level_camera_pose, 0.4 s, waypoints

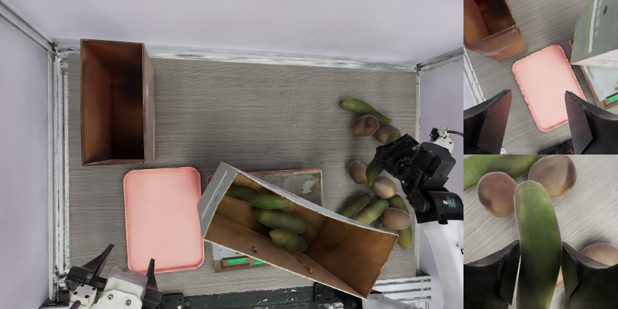R 580 730 -6, 40 76 51, 79 -1 -61, 46. L -86 471 -172, 29 64 72, 93 0 -38, 65. Camera 852, 17 99 -1, 99 -17 0
R645682248540576551579499439046 L479618207529564572593500462065

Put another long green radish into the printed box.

R645684248539577550580499440001 L479618207529564571593500462065
